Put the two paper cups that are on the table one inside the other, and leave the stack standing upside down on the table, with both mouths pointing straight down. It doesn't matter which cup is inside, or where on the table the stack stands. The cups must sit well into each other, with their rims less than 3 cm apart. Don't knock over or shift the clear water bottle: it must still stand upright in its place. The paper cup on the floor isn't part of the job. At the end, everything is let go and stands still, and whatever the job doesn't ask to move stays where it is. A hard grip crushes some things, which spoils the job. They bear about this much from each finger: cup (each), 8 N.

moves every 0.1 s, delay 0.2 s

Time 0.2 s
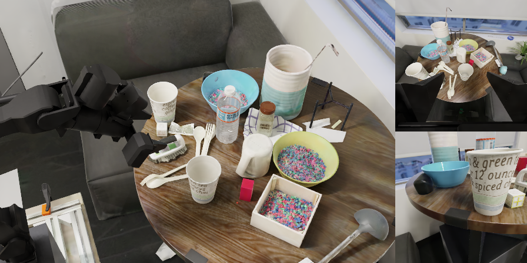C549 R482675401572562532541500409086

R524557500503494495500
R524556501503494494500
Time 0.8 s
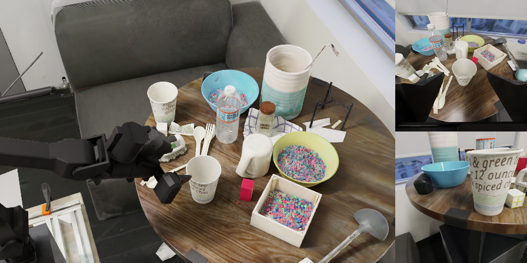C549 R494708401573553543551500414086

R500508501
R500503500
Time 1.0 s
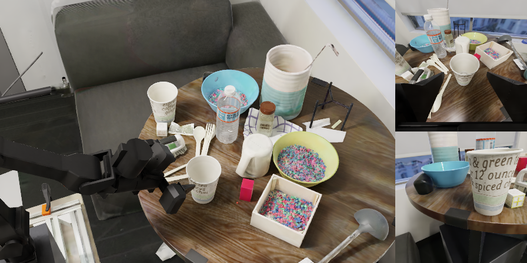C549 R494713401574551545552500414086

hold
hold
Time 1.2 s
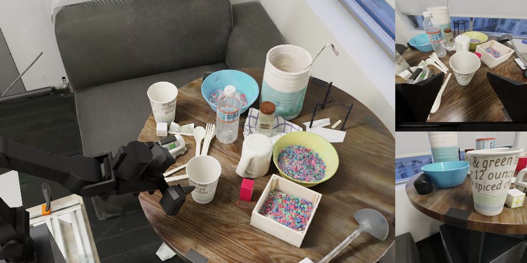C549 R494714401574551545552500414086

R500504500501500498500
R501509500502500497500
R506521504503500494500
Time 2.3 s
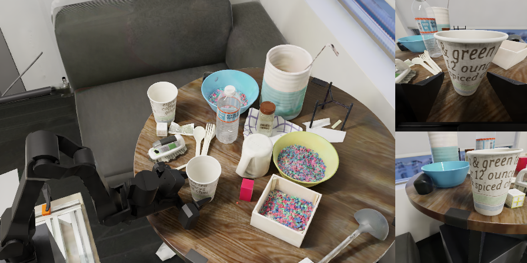C549 R506737408582527550552500415082

R502500501500500500495
R501500500500500500495
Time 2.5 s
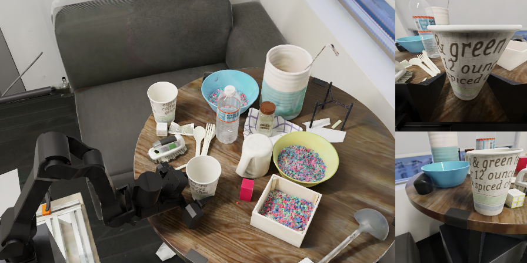C549 R507738409582527550552500415079

R501499500500500499495
R500499500500500499495
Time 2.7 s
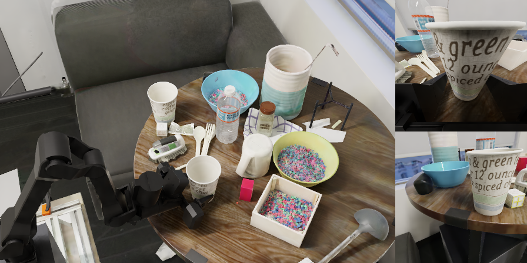C549 R507738409582527550552500415073

R500500501500500500495
R500500500500500500495
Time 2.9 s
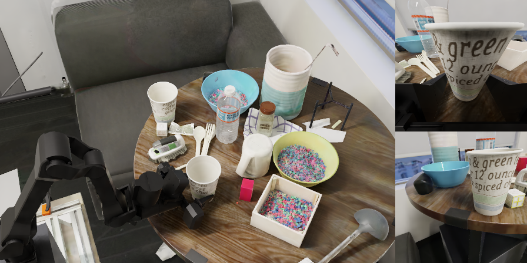C549 R507738409582527550552500415068

R500500500500500500495
R500500500500500500495
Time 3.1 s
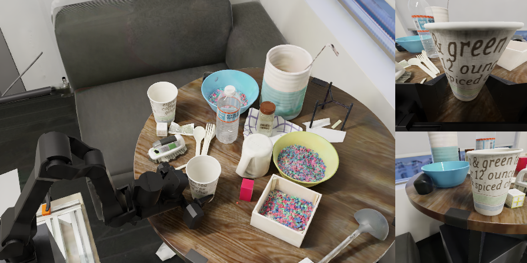C549 R507738409582527550552500415067

R500500500500500500509
hold
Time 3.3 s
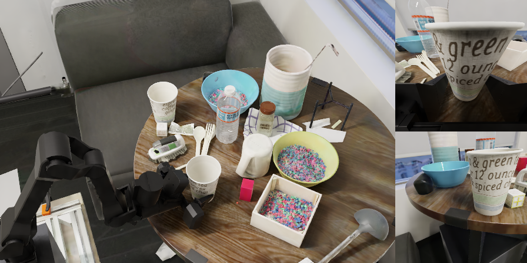C549 R507738409582527550552500415066

hold
hold
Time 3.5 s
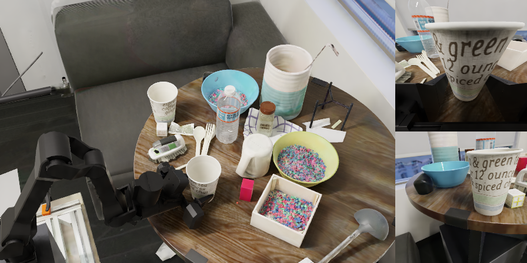C549 R507738409582527550552500415066

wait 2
R500494500
R500490500
R500478500
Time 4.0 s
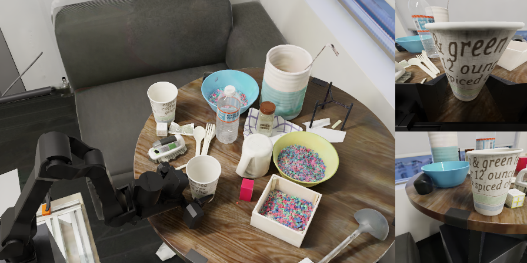C549 R507737409582527550552500415066

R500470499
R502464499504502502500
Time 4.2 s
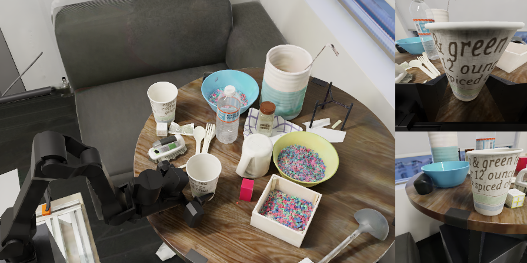C549 R507735409582527550552500415066

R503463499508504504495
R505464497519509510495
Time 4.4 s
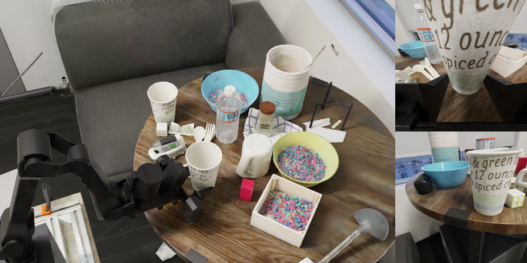C549 R507728409582527550552500414063

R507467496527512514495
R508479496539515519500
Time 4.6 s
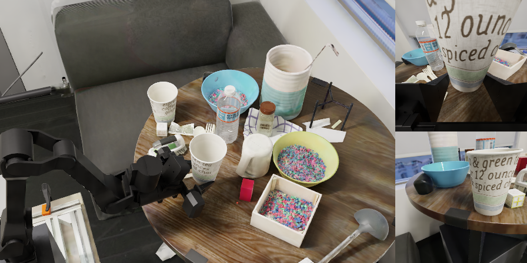C549 R508719408583526549547513413053

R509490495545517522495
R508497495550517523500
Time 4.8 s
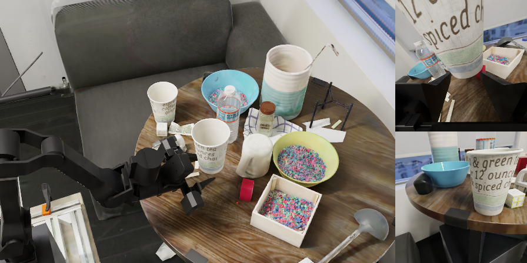C549 R510714407585525546534539415055

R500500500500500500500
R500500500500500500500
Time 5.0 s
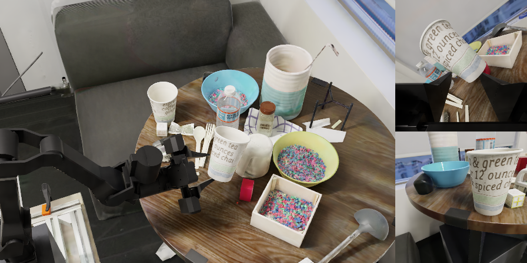C549 R511714406587524543519564426053

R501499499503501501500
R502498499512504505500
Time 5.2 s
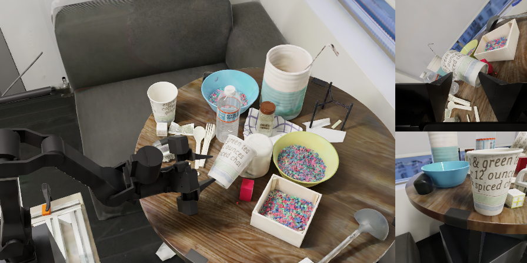C549 R512714406587524543518565427052

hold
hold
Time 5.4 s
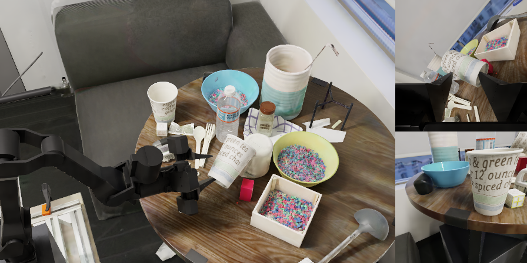C549 R512713406588523542514572432052

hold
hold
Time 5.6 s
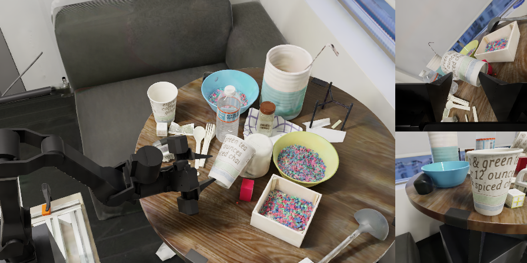C549 R512713406588523542515570430052

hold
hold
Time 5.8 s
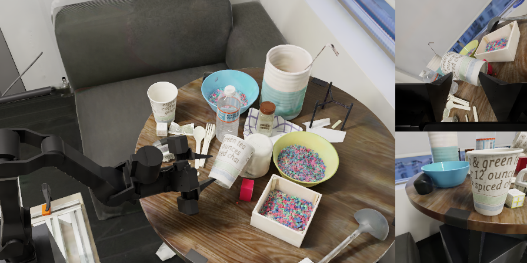C549 R512713406588523542515570431052

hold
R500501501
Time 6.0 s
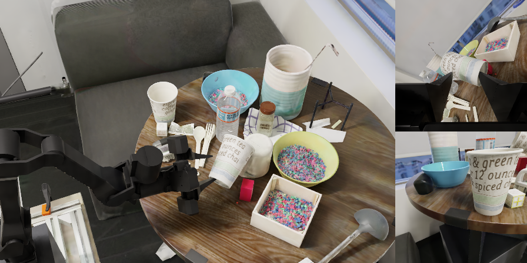C549 R512713406588523542515570431052

R500502501499500500500
R500508501495499498500
R499513501491498496500
